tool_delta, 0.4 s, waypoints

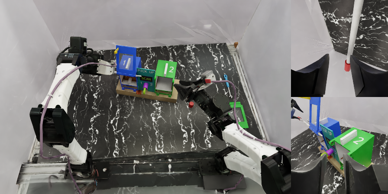R 129 706 488, -61 -15 78, 76 17 62, 32. L -279 730 624, 17 78 60, -15 62 -77, 37. Camera 967, -2 86 51, 100 3 0

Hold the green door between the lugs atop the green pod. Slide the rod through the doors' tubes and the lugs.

R470527467466491512499 L503554457494494470501
